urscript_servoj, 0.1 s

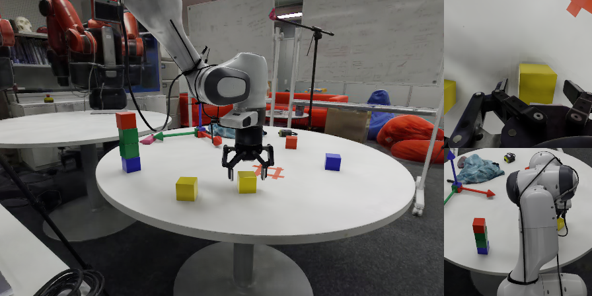R joints -4 40 -18 -103 18 141 106, 607 -233 30, 0 0 -100, 66 -75 0, 89. Camera 25 -567 324, 77 57 -28, 59 -81 1
servoj([-0.0708, 0.7048, -0.3121, -1.7963, 0.3215, 2.4554, 1.8564])
rq_move(1)

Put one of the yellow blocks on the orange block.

servoj([-0.0708, 0.7048, -0.3121, -1.7963, 0.3215, 2.4555, 1.8551])
rq_move(12)
